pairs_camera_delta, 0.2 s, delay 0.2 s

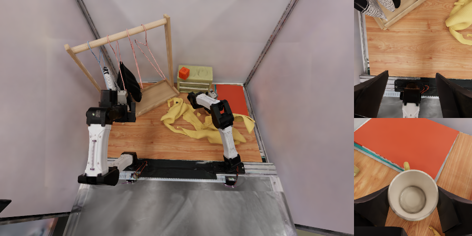R 276 -100 1072, 87 -17 47, 42 77 -48, 78. L -277 -2 765, 2 -10 99, 100 2 -2, 87. Camera 954, -1 -51 -86

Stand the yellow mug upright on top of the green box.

R: position x=-8 y=-32 z=-44 rotation rx=-0.1 ry=-3.2 rz=-5.1 grip=-41 | L: position x=+0 y=+0 z=+0 rotation rx=+0.0 ry=+0.0 rz=+0.0 grip=+1
